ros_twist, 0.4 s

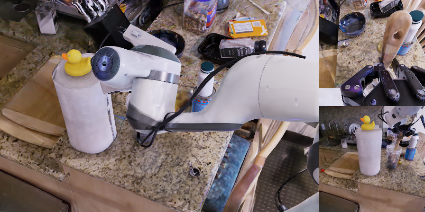R 549 156 225, 43 -55 -71, -86 -49 -15, 26. Camera -179 526 983, 61 -32 -73, -46 -89 0

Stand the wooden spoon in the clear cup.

twist: {linear: {x: -0.001, y: -0.002, z: 0.002}, angular: {x: -0.01, y: -0.01, z: -0.01}}
gripper: {position: 0.051}
